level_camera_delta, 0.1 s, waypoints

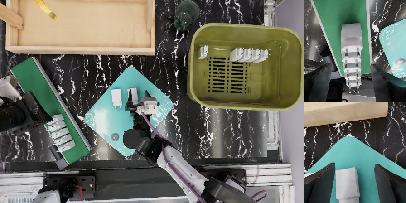R -25 661 42, -6 22 97, 98 18 1, 56. L -339 585 -55, -1 99 12, 92 -4 40, 56. Camera 741, 4 100 1, 100 -4 0

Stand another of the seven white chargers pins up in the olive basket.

R483506483512492487500 L499500499501500501500
